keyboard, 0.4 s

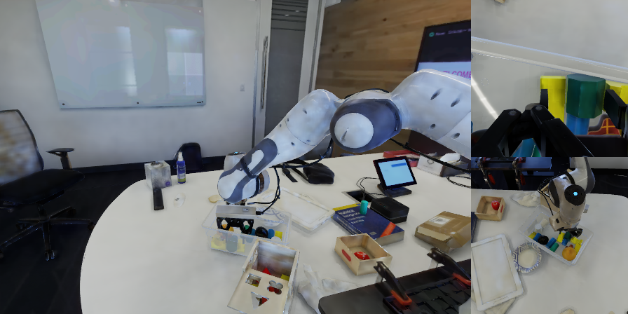R 13 623 765, 2 99 -11, -100 3 9, 61. Camera 669, 1 34 94, 100 -2 0

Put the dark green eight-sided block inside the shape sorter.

> d16 f1 s2 x1
